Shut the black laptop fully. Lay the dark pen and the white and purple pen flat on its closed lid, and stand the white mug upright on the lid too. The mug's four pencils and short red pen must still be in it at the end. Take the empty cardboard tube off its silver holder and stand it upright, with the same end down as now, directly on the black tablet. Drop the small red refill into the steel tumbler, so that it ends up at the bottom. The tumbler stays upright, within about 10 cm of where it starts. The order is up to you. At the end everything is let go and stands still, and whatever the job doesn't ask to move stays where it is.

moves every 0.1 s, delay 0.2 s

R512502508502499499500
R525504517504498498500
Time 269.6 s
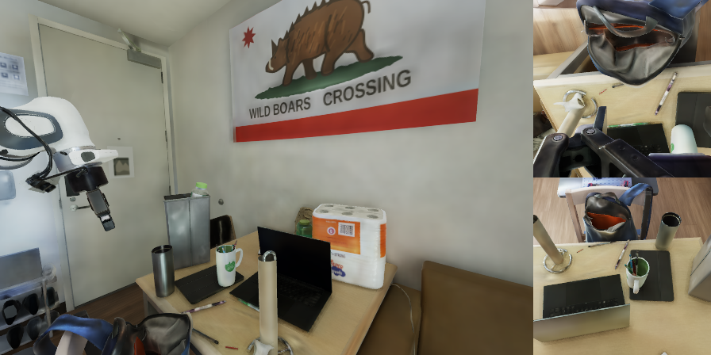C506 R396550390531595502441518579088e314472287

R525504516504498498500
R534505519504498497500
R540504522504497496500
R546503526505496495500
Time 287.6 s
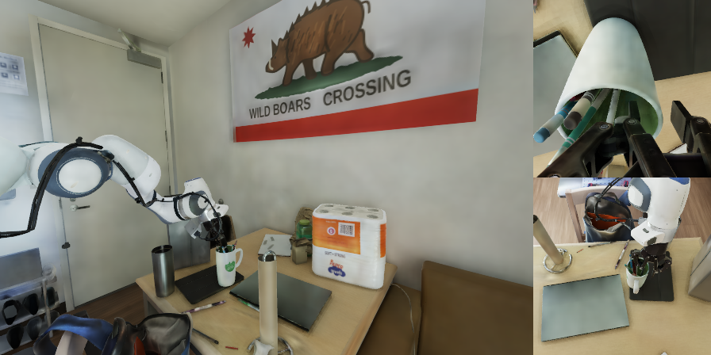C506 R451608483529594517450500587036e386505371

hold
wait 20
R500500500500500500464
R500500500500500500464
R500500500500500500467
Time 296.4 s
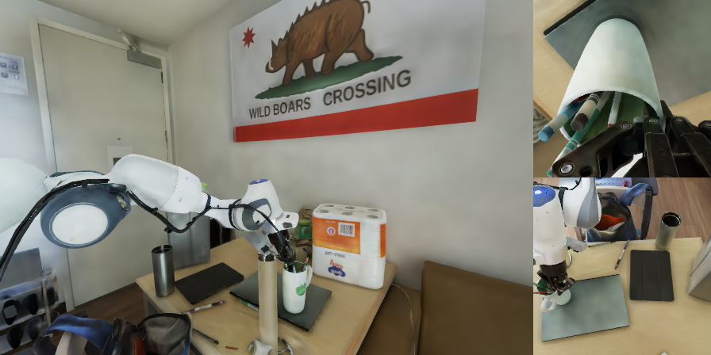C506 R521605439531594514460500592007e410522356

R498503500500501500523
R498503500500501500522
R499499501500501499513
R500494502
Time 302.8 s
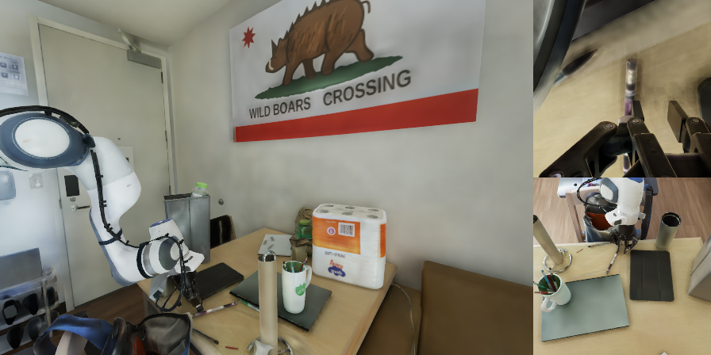C506 R437639434528595513460500592030e380493365

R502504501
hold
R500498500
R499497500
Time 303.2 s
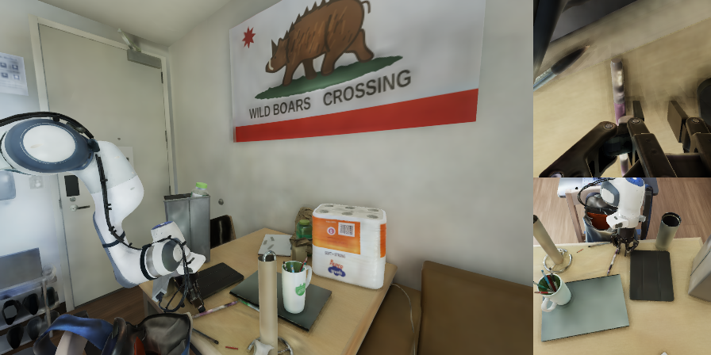C506 R438641436529595512459500591030e381495367

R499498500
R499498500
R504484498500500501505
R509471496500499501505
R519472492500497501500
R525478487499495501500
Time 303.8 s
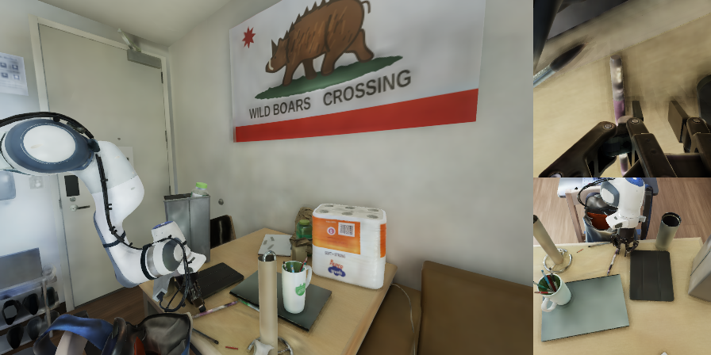C506 R439640436529595513459500591033e381495366

R525488483497494501500
R519495485497495502500
R510502490497496502500
R503506495498497502500
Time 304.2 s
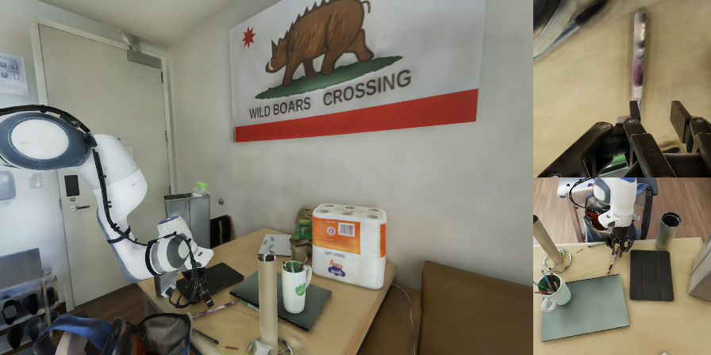C506 R447635434529594516456499590035e385493362

R499510498498498502500
R497512500
R498511501
R499511502
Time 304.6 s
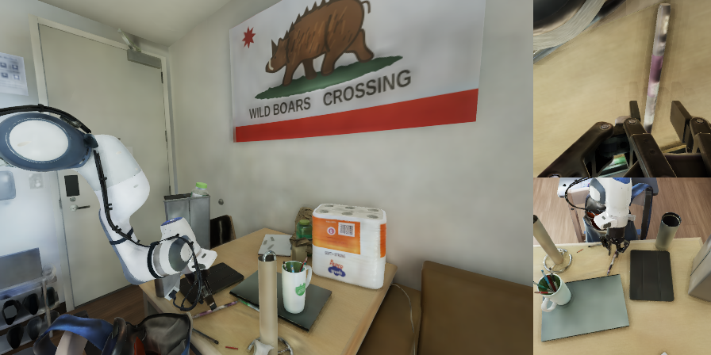C506 R449636432529595515454499589035e387493360

R500511502
R500511503
R500508503
R500505503
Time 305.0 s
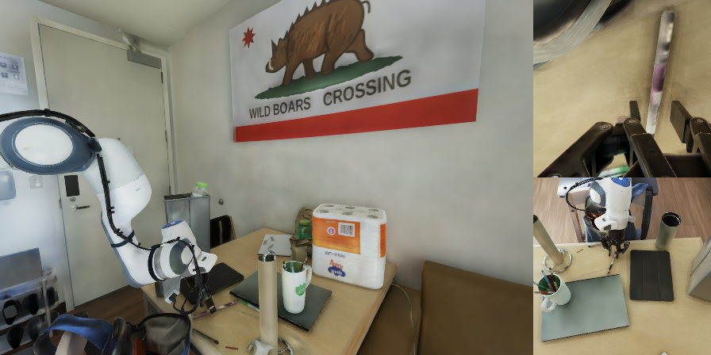C506 R448639432528595514454500589035e388495361

R500503502
R500501502
hold
hold
